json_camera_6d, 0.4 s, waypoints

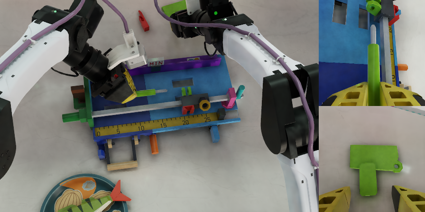R 66 -224 1004, -33 -31 89, 91 -37 21, 43. L -60 -29 848, 66 49 57, 15 66 -74, 12. Camera 859, 4 -41 -91
{"right": {"position": [0.066, -0.224, 1.004], "rotation": [-0.266, -0.878, -0.399, 0.905, -0.370, 0.209], "gripper": 0.043}, "left": {"position": [-0.060, -0.029, 0.848], "rotation": [0.734, -0.576, -0.360, 0.153, 0.656, -0.739], "gripper": 0.012}}

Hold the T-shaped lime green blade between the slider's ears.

{"right": {"position": [0.058, -0.223, 1.022], "rotation": [-0.284, -0.878, -0.385, 0.894, -0.388, 0.225], "gripper": 0.044}, "left": {"position": [-0.060, -0.028, 0.848], "rotation": [0.725, -0.580, -0.371, 0.153, 0.662, -0.734], "gripper": 0.000}}
